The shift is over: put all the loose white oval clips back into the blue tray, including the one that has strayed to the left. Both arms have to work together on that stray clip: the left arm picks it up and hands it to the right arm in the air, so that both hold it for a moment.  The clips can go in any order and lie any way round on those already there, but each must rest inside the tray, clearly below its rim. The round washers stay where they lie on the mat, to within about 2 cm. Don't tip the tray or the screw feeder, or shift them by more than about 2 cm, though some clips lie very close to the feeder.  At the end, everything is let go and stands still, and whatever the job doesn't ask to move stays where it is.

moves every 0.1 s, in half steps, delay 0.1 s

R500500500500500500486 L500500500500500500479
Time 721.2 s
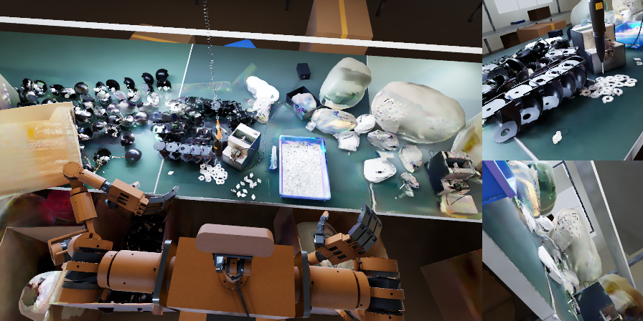C559 R613784351509537592400501510114e603782260 L396780386506536593595470505121e359765316

R504504499499502499486 L500498500500500500479
R504504499
R504502499
R503502500
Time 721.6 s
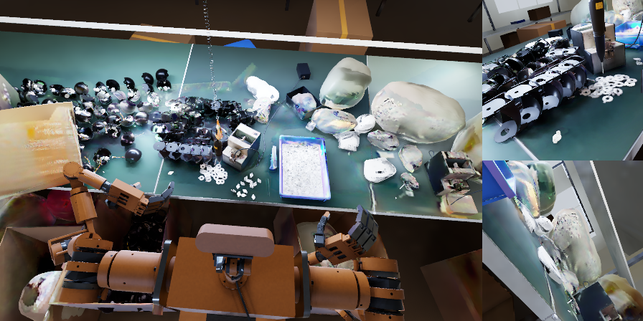C559 R613784351510537593400501510100e603782260 L396780386506536593595470505100e359765316

R503504500
hold
hold
hold
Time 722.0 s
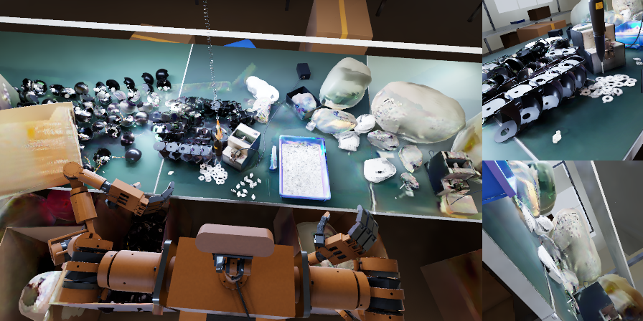C559 R613784351510537592401502510100e603782260 L396780386506536593595470505100e358764316

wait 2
L504502507504502504500e499496504
L514502523513510516500e496488516
L523502542524520530500e490474533
L527500558534528542500e487464544
L524496566543532551500e486456548
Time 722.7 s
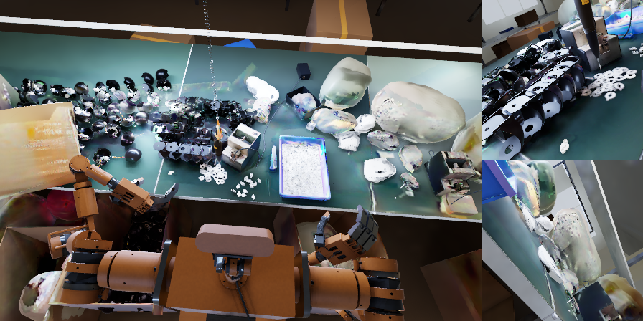C559 R613784351510537592401502510100e603782260 L401781393514522596599490488100e357760321

L517492568545536554500e482450547
L509488562544538552500e480448542
L499484555541534549500e483452534
L494484542531526540500e486462523
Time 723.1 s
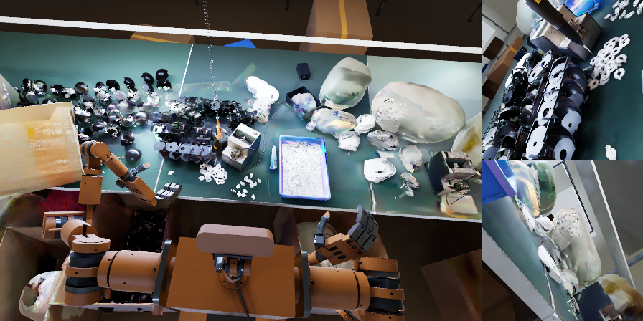C559 R613784351510537592401502510100e603782260 L404779406537500593587535465101e354751330

L496490527518516524500e492476514
L497494511508506508500e496490504
hold
hold
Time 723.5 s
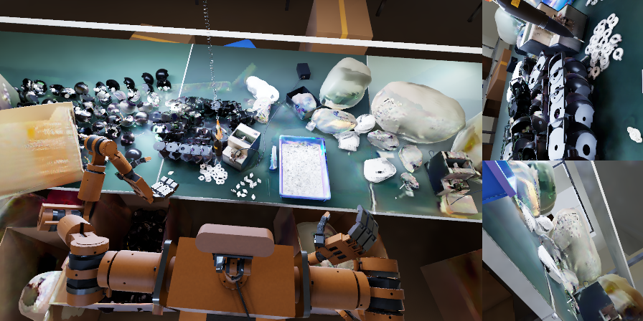C559 R613784351510537592401502510100e603782260 L403778410544496590580547463101e352747332

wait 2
L504502504500504503500e503496506
L511506511503514508500e509488517
L520510523506524517500e514480528
L524512530507532527500e518468541
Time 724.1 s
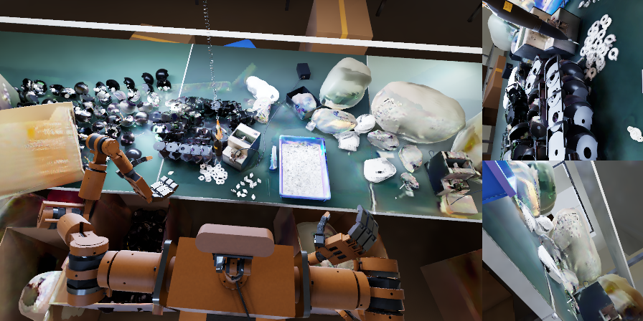C559 R613784351510537592401502510100e603782260 L405779411551497586574551457101e353745334

L518510535510538535500e520458545
L507508535510542538500e518454544
L496504535510540541500e518450541
L485498535507534541500e517452537
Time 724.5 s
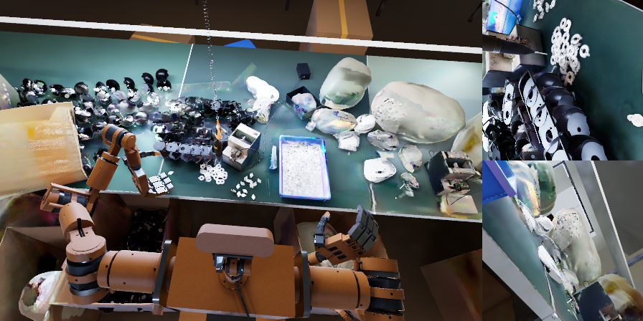C559 R613784351510537592401502510100e603782260 L408782418574509567543570443101e357737343

L480496528506526534500e514460528
L484494518504516521500e506474514
L494496506501506507500e503490506
L499498501
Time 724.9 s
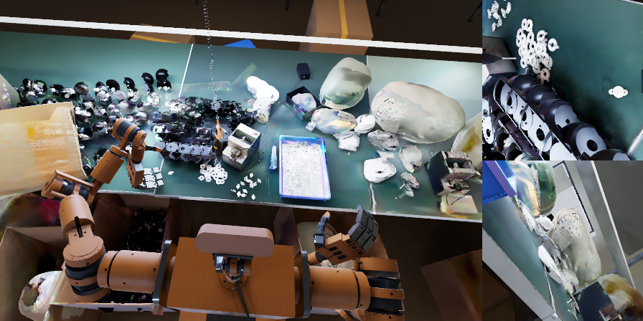C559 R613784351510537592401502510100e603782260 L405781422581523555518578440101e359730348

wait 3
L504504501
L510508501
L510508501
L507506501
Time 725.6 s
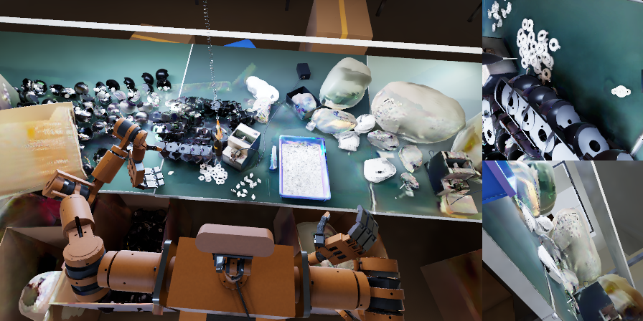C559 R613784351510537592401502510100e603782260 L406781423581523554518578440101e360730349

L504506501
L504504501
L504504501
L504504501
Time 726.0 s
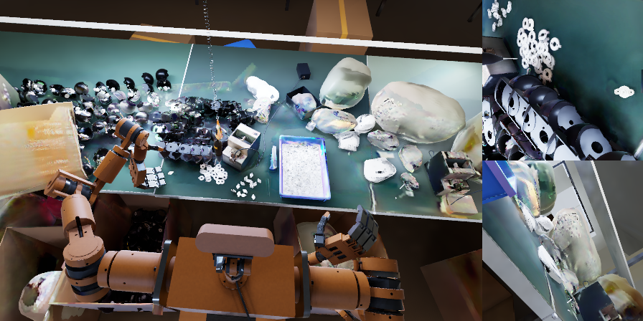C559 R613784351510537592401502510100e603782260 L407782424581523554518578440100e361730349

L504504501
L504504501
L504502501
L501502501
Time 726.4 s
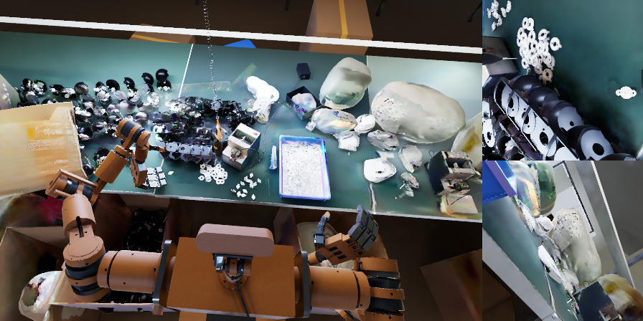C559 R613784351510537592401502510100e603782260 L408783424581523554518578440100e362731349

L501504501500502500500
L504504501e507512499
L504502501e508512500
L501502501
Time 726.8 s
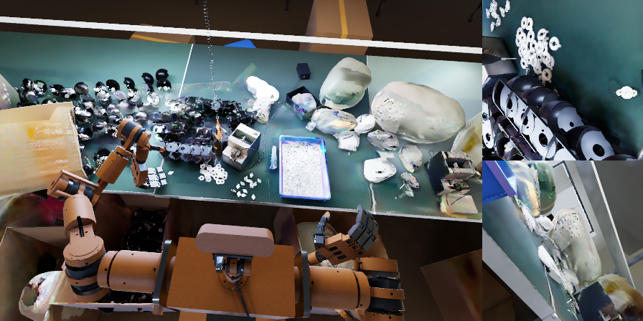C559 R613784351510537592401502510100e603782260 L408784424581523554518578440101e362732349

L503504500
L503504500
L504502501
hold
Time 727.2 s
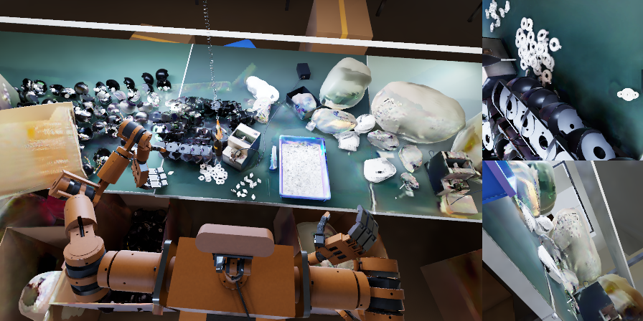C559 R613784351510537592401502510100e603782260 L409784424581523554518578440101e363732349

hold
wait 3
L504502501
L508502503
L510500504
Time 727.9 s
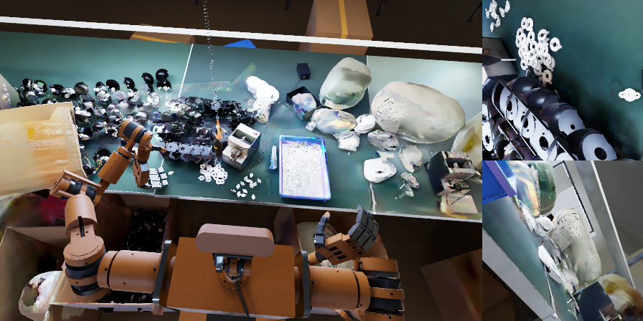C559 R613784351510537592401502510100e603782260 L410785424581523553518578440101e364733350

L507500504
L507500504
L506500503
L507500501
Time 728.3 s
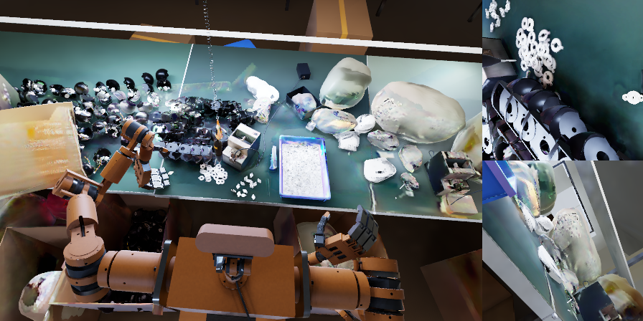C559 R613784351510537592401502510100e603782260 L412786425581523553518578440100e366733350

L506500503
L506500503
L504500501
hold
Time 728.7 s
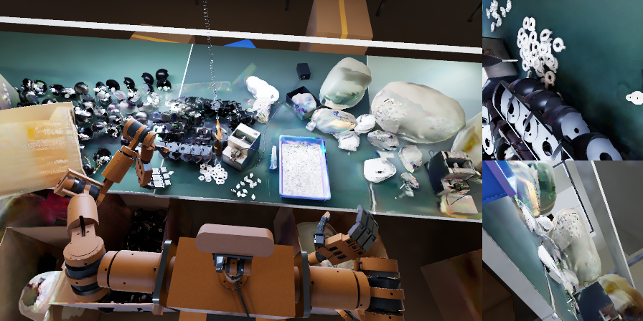C559 R613784351510537592401502510100e603782260 L413786425581523553518578440100e367733351

L501500501
L504502501
L504502501
L504502501
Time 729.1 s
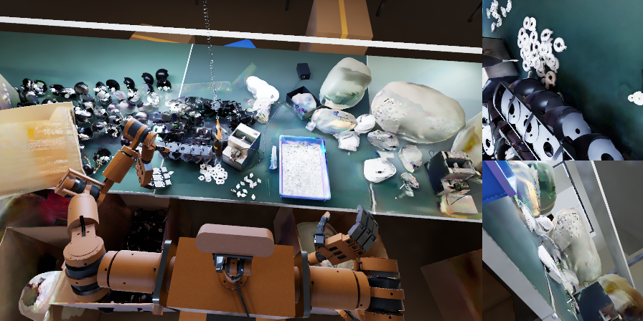C559 R613784351510537592401502510100e603782260 L413786425581523553518578440100e367733351

L504504501
L504504501e510510499
L503502503
L503500503
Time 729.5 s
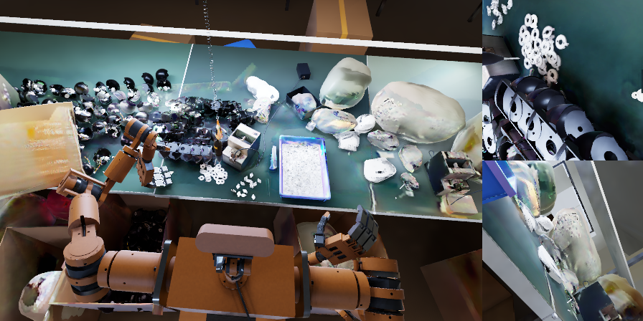C559 R613784351510537592401502510100e603782260 L414785427581522554518578441100e368733351

L503502500
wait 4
L499502499
L500502497
L500502497
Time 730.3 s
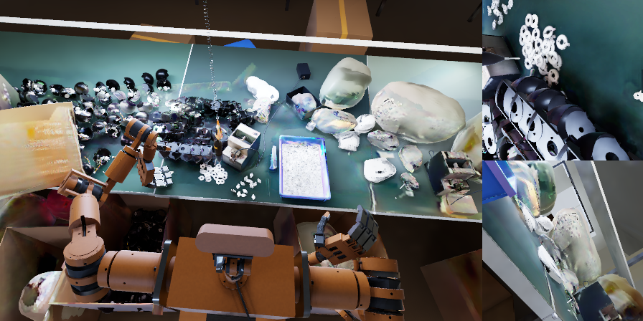C559 R613784351510537592401502510100e603782260 L415786426581522554518578440100e369734351

hold
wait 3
L499506501
L499510501
L500510500
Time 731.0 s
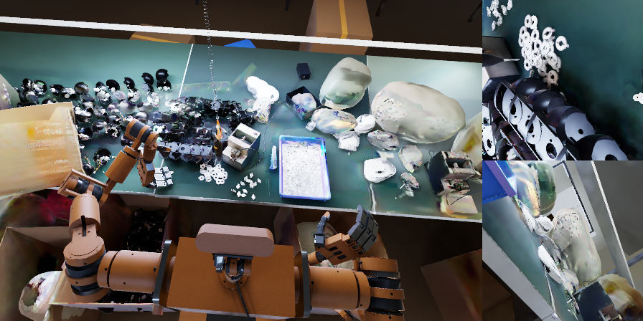C559 R613784351510537592401502510100e603782260 L415787426582522553518578440100e369734351

L500510500
L497504503
L496500507
L496500510
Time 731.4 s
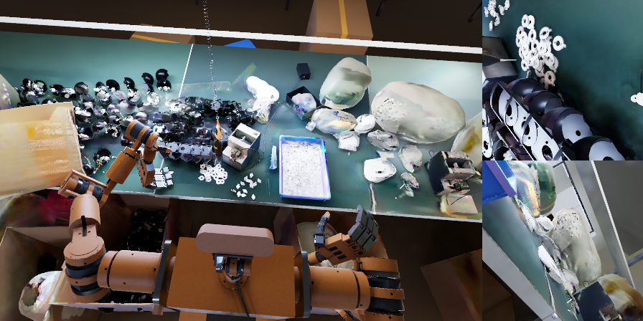C559 R613784351510537592401502510100e603782260 L415788426582523553517578440100e369735351

L494500511
L493502516494498497500
L492504520489498494500
L493502521489500494500
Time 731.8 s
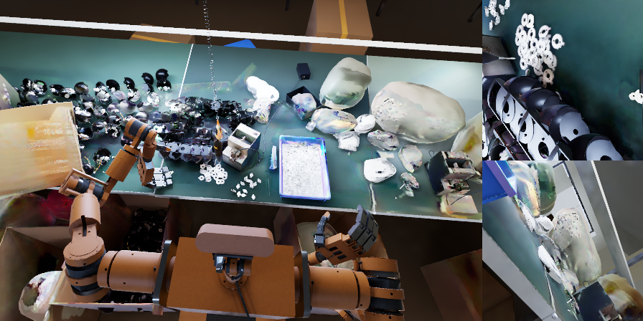C559 R613784351510537592401502510100e603782260 L414789428582523552518575437100e371733352

L493504521487500496500
L492506520487498496500
L492506520490498496500e530490516
L494506514494498497500e525498508
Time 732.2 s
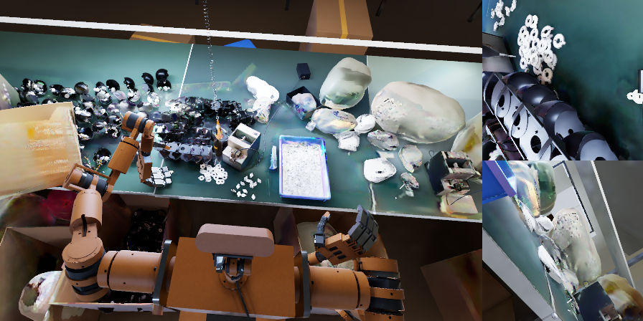C559 R613784351510537592401502510100e603782260 L412791432583526549521568429100e375729356

L497508508496498499500
L497510506
L497508506
L499504504500500500493
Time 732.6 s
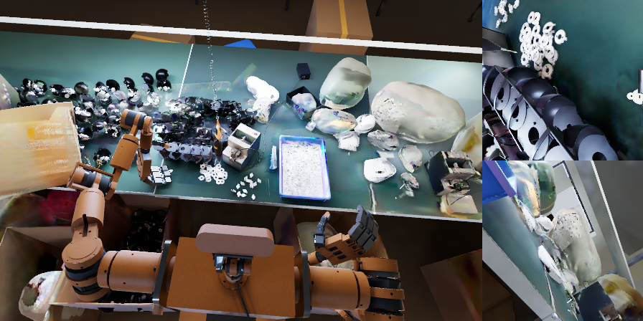C559 R613784351510537592401502510100e603782260 L411792434584526549522565427100e379728357

L499502501500498500493
hold
hold
hold
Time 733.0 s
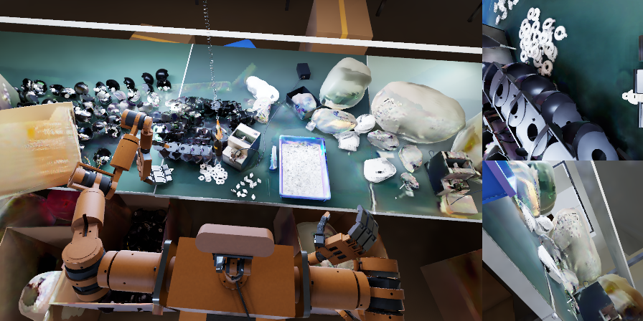C559 R613784351510537592401502510100e603782260 L411792435583526550523566428094e379728357

hold
L500500500500500500494
L500500500500500500494
hold
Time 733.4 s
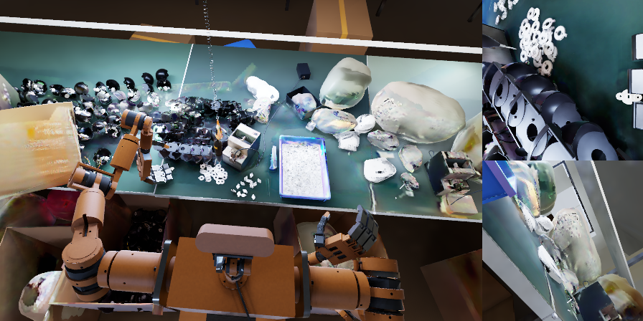C559 R613784351510537592401502510100e603782260 L411792435583526550523566428088e379728357

hold
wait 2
L500488500
L500476500
L501472501
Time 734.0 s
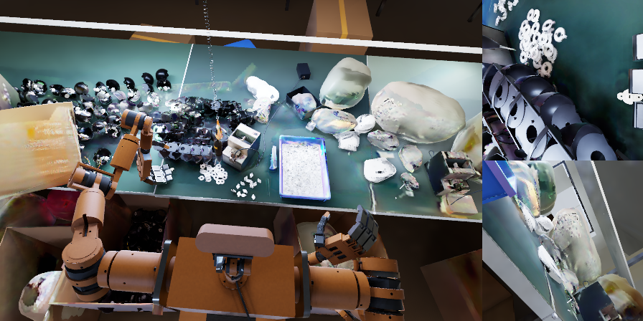C559 R613784351510537592401502510100e603782260 L411792434583526550523565428088e379728357

L501470501e507502501
L500472500e507504501
L496478499
L500474500
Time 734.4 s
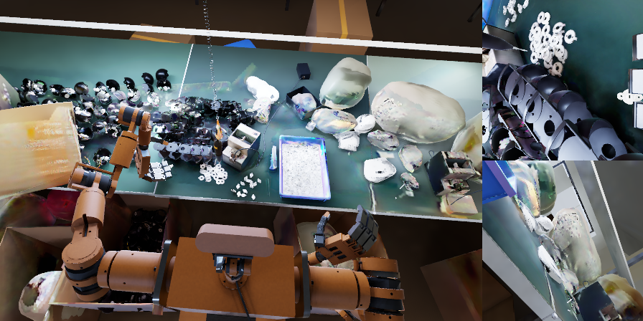C559 R613784351510537592401502510100e603782260 L411785434583526550523566428088e380727358

L499472501
L500472500
L500472500
L501470501e508498503
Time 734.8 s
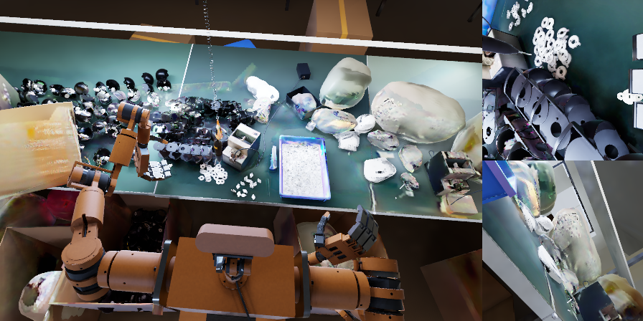C559 R613784351510537592401502510100e603782260 L411780434583526550523565428088e380725359

L500470500e508500503
L497474500
L500472500
L501478501
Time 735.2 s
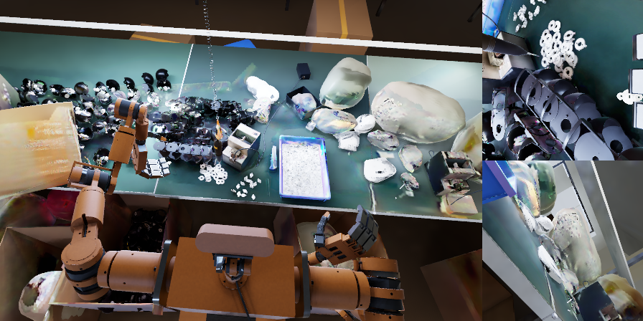C559 R613784351510537592401502510100e603782260 L411774434583526550523565428087e381724360

L500492500
hold
hold
hold
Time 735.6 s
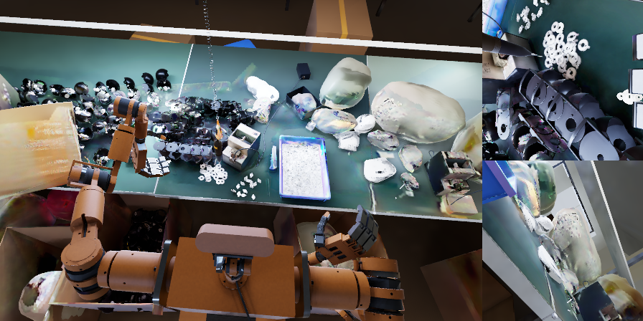C559 R613784351510537592401502510100e603782261 L411772434583526550523565428087e381722360

hold
R504496504501502504500e500500503
R516486516506508514500e494502520
R527476530511516525500e485502541
R533470544518522538500e475502562
R534466557523524551500e468498581
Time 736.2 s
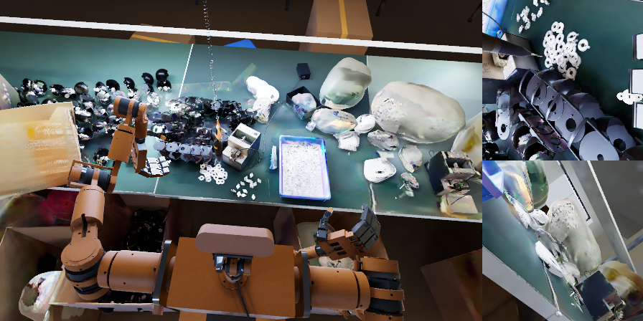C559 R618781356513533593402487518100e600782267 L411772434583526550523565428087e381722360

R528466565524522564500e463492593
R510468575527518572500e459484603
R486468588528510579500e454474612
R459462598528500585500e451462612
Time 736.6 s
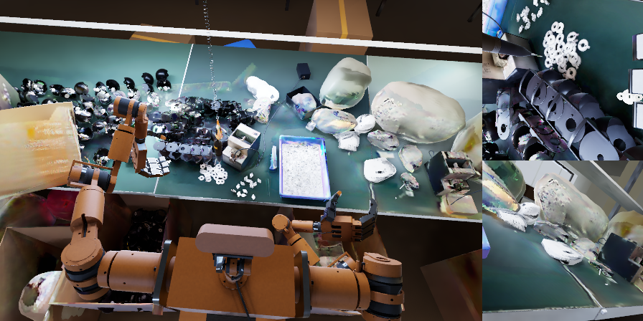C559 R622774370514523596424439525100e592780287 L411772434583526550523565428087e381722360

R428448606527490586500e449452610
R401430610527480583500e449442608
R377406606528470576500e451434598
R360384595530462569500e453430586
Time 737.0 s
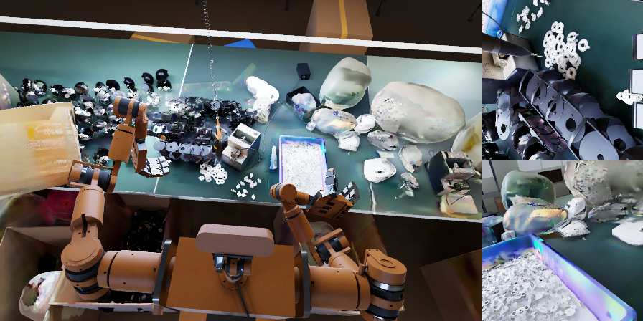C559 R605761392494506600475403504100e582769309 L411772434583526550523565428087e381722360

R357370575527458561500e458430574
R363364553526456551500e462432561
R376368531526458540500e468440547
R398386514523464528500e473450535
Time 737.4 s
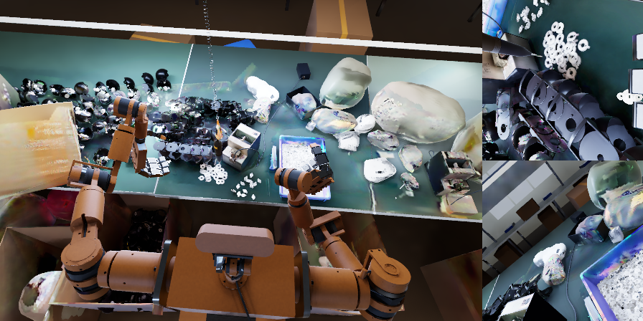C559 R573731407464475590523404483100e572754325 L411772434583526550523565428087e381722360

R425414504516474518500e482462524
R458448500509484511500e487476516
R484480499504494504500e494490506
R496496499
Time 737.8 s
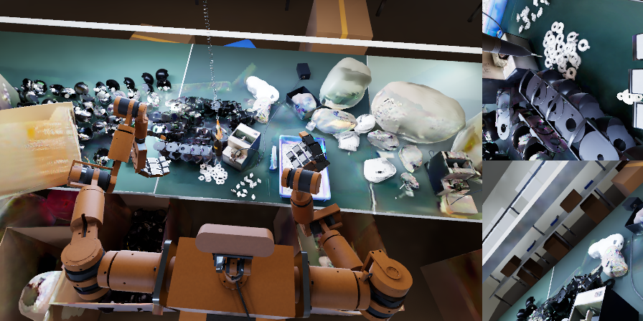C559 R563719408456465582534408479100e569748330 L411772434583526550523565428087e381722360

hold
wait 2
R497504503497498500500e501500501
R490516510494492500500e503502500
R479534516490486499500e506508497
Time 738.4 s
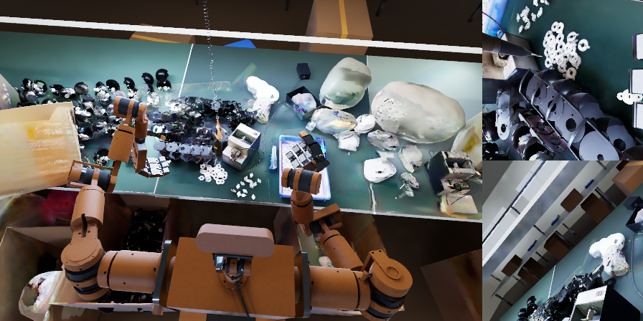C559 R562719408455465582534408480100e569748329 L411772434583526550523565428087e381722360

R468548521486480497500e507508496
R459564524480474497500e511512494
R449578526477468500500e513514493
R442590521476462501500e516518490
